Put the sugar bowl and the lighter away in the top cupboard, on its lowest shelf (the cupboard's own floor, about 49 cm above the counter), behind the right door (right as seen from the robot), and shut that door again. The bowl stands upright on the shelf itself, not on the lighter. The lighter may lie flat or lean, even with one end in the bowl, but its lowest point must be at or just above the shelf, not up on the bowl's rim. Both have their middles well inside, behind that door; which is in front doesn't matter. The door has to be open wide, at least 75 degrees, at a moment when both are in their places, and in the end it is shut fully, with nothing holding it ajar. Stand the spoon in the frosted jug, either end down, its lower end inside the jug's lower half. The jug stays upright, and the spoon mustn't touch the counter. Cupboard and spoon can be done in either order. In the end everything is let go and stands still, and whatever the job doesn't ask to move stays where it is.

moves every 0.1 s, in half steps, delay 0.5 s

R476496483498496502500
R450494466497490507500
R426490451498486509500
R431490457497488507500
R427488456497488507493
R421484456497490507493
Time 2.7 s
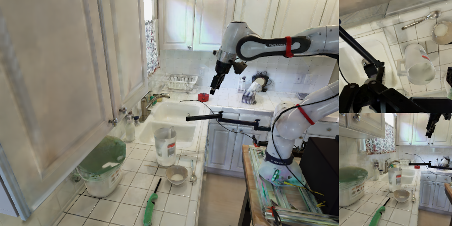C527 R555602500481598510451500413088e674547439

R411480450497490507495
R424482459497492505500
R421482456497494503500
R418480454497496503500
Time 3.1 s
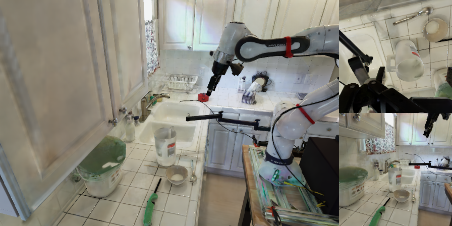C527 R547602494477597508457498410087e673546441

R411478448497496505500
R423480455
R420482454498498502492
R418480450498500500492
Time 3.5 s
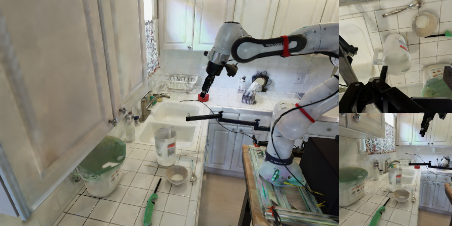C527 R538600487473596506463496407081e669543443

R410478444498500500495
R422480453
R420482452
R418480450
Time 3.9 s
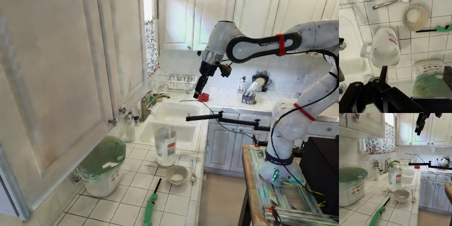C527 R528599480471596505466495406080e663540445

R412478441
R422480449
R421480447498502502493
R419480446499500504493
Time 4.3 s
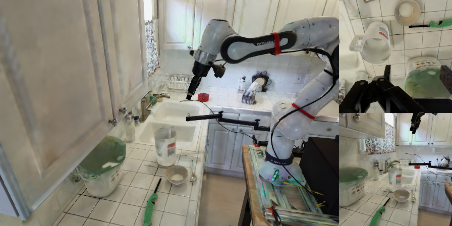C527 R519597473471596505468495405073e656538446

R413478439501500506493
R425480449
R425480447502502508500
R423480447504502511500
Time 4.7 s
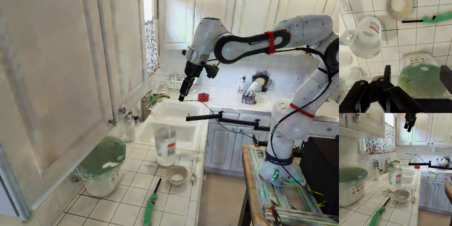C527 R510596465471596505468495405073e648536447

R418478442507500513500
R432480451506500511500
R429480448507500513500
R427478446507500515500
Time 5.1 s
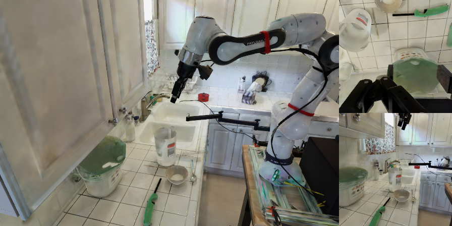C527 R499594455468595504469494405066e641535448

R421476437508500517500
R433480447507500515500
R430480443508500517500
R428478442509498521500
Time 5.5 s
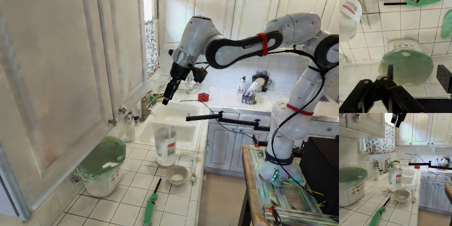C527 R491592448463593506471495405066e636534447

R425478436509498523500
R435480445506498519500
R440482448506498519500
R446482456506500517500
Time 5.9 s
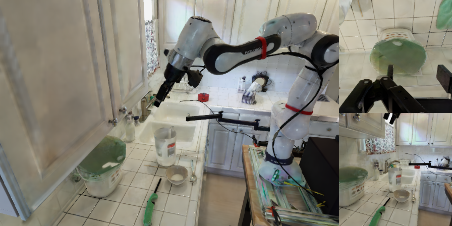C527 R483590439456589509473496404066e631534447

R450482460506500517500
R456484465505500515500
R461484470505500513500
R466486477503500512500
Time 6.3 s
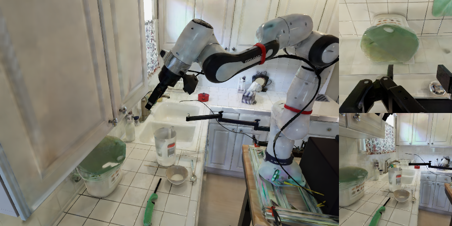C527 R475588431447584512475498403066e627534447

R469486480502500510500
R471486482502500510500
R471486482502500508500
R471486482502500508500
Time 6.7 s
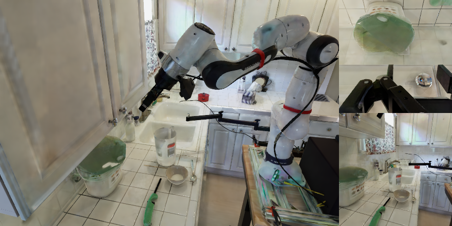C527 R470587425441579514476499403066e624535446

R474486485502500508500
R477488489501502506500
R480490494
R483490496
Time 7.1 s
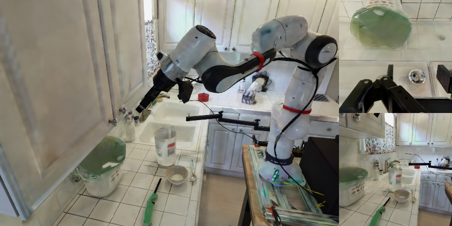C527 R467587422437577515477500403066e622535446

R485490497
R485490497
R487492497
R491496498
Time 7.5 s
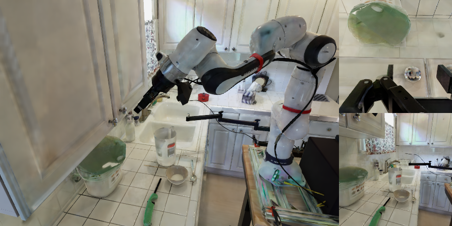C527 R466586421436575515477501403066e621535446

R496498501
hold
R503500503
R503500503
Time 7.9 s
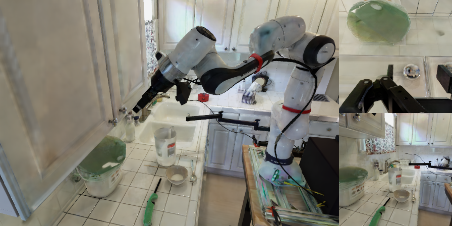C527 R465585420435575516477500403066e620535446

R504500501
R504500501
R504500501
R505500503
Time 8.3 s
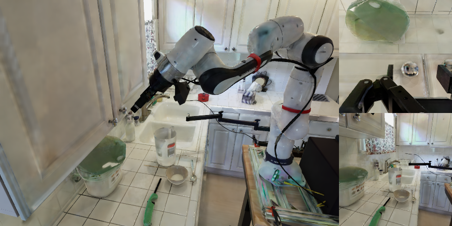C527 R464585420435574516477500403066e619535446

R503500503
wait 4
R482510504
R465518508
R457524509
R450528507
R449528503
R453524498
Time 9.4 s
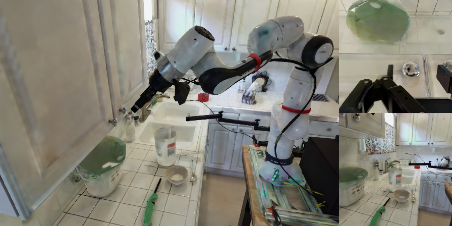C527 R464585420435574516476500403066e619535447

R458518495
R466514493
R470512492497496503500
R470510494497496503500
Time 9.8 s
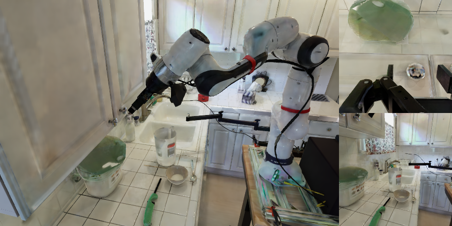C527 R460588423436575518476502403066e615536447

R470512494497496503500
R468512495497496503500
R472512492497496503500
R476508491497496503500
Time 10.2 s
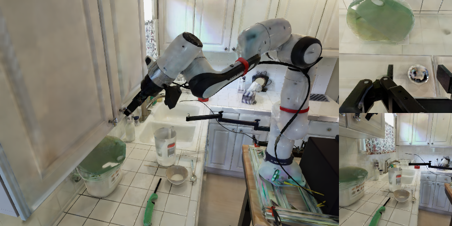C527 R456590424436575518475502403066e611537448

R479506490497496505500
R484504491497496505500
R486504491497498505500
R486504491
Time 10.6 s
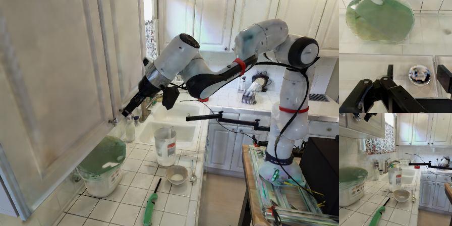C527 R454591424437575518475502403066e609538449

R488506492
R490504494
R495502497
hold
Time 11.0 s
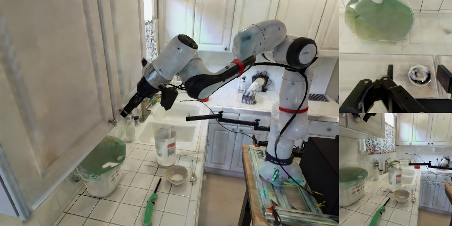C527 R453592424436575517476502403066e608538449

hold
hold
hold
hold
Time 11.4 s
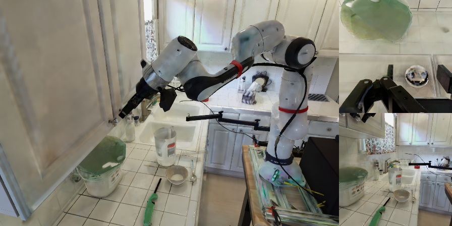C527 R452592423435574516476500403066e607538449

hold
hold
hold
R502500502500500498460
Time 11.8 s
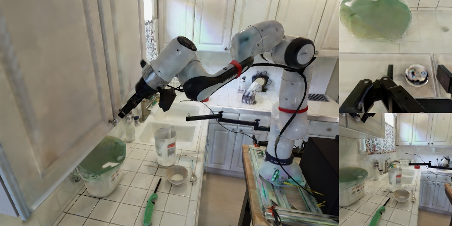C527 R451592423435574516476500403066e606538449

R502500502500500498460
R502500502500500498460
R502500500500500498460
R502500500500500498460
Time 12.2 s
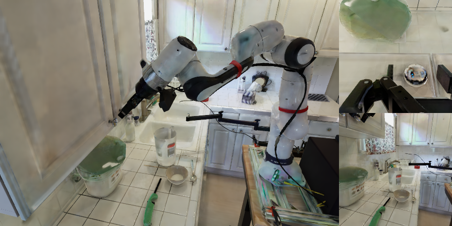C527 R451592423435574516477500403066e606538449

R502500502500500498467
R502500502500500498467
R502500502500500498467
hold
